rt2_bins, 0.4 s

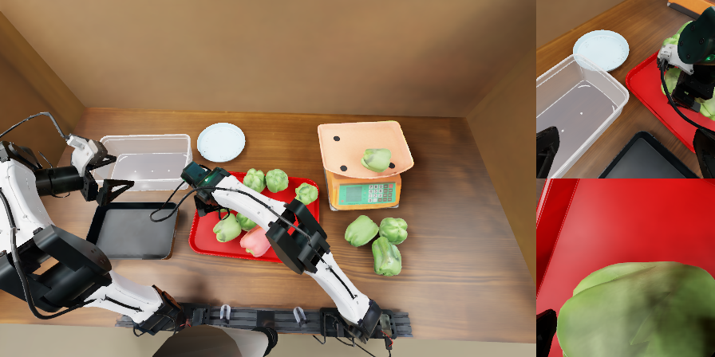R 335 151 49, 26 7 -96, 33 -95 2, 95. L 318 375 272, 54 -60 -59, -73 -69 3, 96. Camera -4 -12 845, 48 2 -88, 3 -100 0

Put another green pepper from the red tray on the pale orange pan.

0 129 127 127 128 128 128 0 128 128 128 128 128 128 0
